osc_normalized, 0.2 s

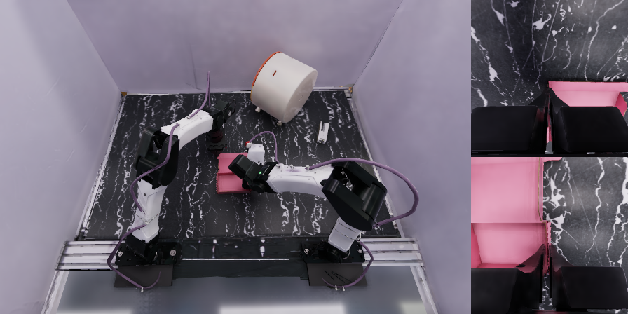R 259 -38 30, 61 6 -79, 3 -100 -5, 6. L 387 92 28, 23 1 -97, 5 -100 0, 0. Camera -127 16 856, 51 0 -86, -1 -100 0

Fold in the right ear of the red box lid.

[0.001, -0.002, 0.001, 0.000, 0.000, 0.000, 0.95, 0.003, 0.000, 0.002, 0.000, 0.000, 0.000, 1.00]
